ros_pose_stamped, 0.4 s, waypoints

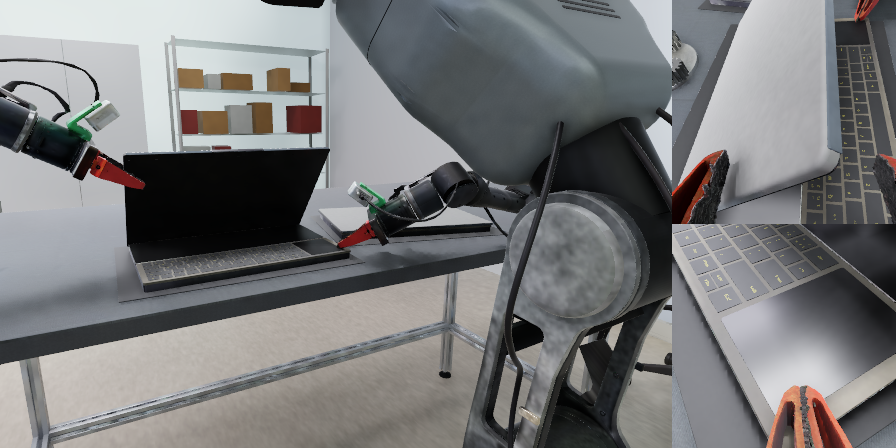R 177 45 27, 46 74 -49, 85 -53 0, 0. L 261 391 161, 12 -86 -49, -99 -7 -11, 64. Camera -509 451 254, 85 -48 -23, -49 -87 0
right_pose: {position: {x: 0.1772, y: 0.0449, z: 0.0273}, orientation: {x: -0.755, y: -0.421, z: -0.439, w: 0.246}}
right_gripper: {position: 0.0000}
left_pose: {position: {x: 0.2606, y: 0.3912, z: 0.1607}, orientation: {x: 0.613, y: -0.608, z: 0.400, w: 0.308}}
left_gripper: {position: 0.0637}

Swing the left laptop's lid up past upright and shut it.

right_pose: {position: {x: 0.1737, y: 0.0379, z: 0.0330}, orientation: {x: -0.754, y: -0.419, z: -0.441, w: 0.248}}
left_pose: {position: {x: 0.2306, y: 0.3971, z: 0.1334}, orientation: {x: 0.612, y: -0.618, z: 0.388, w: 0.305}}
left_gripper: {position: 0.0759}
